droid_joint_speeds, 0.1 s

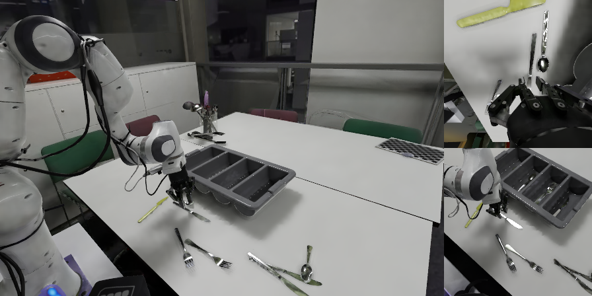R joints 10 18 -8 -141 -20 158 109, 477 0 52, 1 -18 -98, 100 5 0, 35. Camera 35 -645 639, 66 63 -42, 67 -74 -6

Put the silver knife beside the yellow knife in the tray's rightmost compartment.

[0.03, 0.12, -0.02, 0.04, -0.01, 0.08, 0.03, 0.61]
